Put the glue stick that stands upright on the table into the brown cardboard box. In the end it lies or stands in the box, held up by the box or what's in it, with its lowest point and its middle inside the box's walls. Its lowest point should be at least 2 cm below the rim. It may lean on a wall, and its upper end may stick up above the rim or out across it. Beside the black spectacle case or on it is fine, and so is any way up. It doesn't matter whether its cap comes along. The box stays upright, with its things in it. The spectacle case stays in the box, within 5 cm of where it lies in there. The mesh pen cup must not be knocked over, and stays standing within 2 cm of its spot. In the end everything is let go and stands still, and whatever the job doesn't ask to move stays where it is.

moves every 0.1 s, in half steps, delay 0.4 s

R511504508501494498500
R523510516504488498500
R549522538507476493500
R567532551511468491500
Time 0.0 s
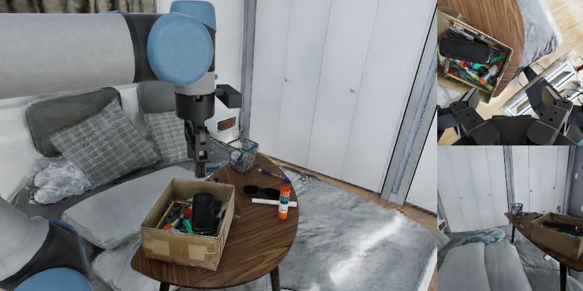C526 R488576377498600497525497403085

R590542567514458488493
R596548572517452487493
R600554577517450487489
R598556576517450487500
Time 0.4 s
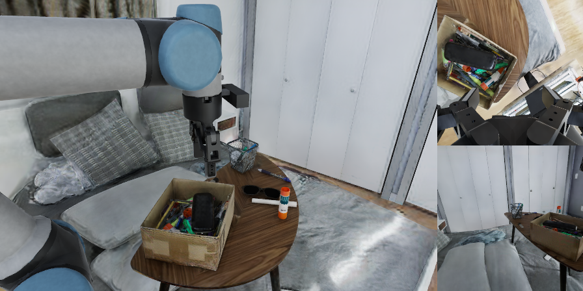C526 R494578381501600500534500406085

R598558576515450486492
R600558574516450484500
R598562573518450486493
R598564573517450487500
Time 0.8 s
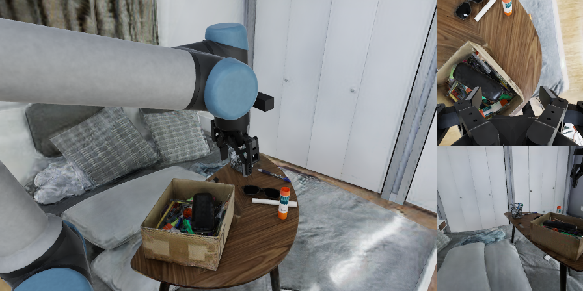C526 R512586395509599512561504421076

R591564568517452487493
R585564566514456488500
R567560551513464489500
R556554542510468493500
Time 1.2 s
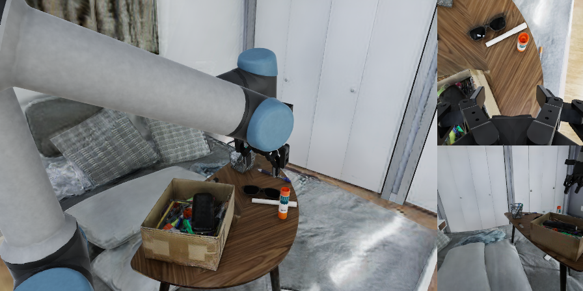C526 R530596409512596526583505445068

R534540524508478496500
R524528517505486496500
R509514504
R504508501
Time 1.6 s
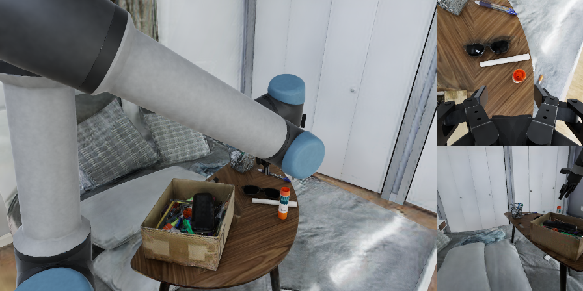C526 R545607421511592538595501469063

hold
hold
hold
hold
